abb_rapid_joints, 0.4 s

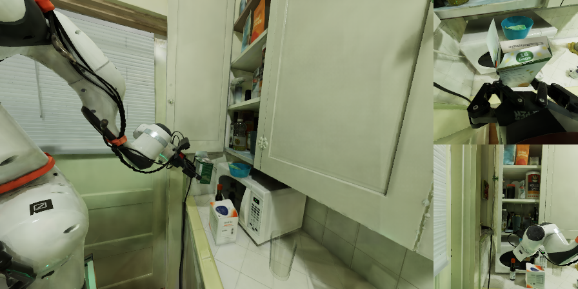R joints 8 -25 15 -155 -73 147 -64, 479 109 267, 71 -35 -62, -51 -85 -10, 75. Camera 54 -409 515, 71 69 -13, 70 -71 7
MoveAbsJ [8.2,-24.6,14.7,-154.7,-73.3,146.9,-64.1], vmax, fine, tool0;
g_MoveTo 75.5;

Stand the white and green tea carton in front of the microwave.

MoveAbsJ [6.6,-17.0,18.9,-155.3,-88.2,147.2,-46.7], vmax, fine, tool0;
g_MoveTo 37.8;
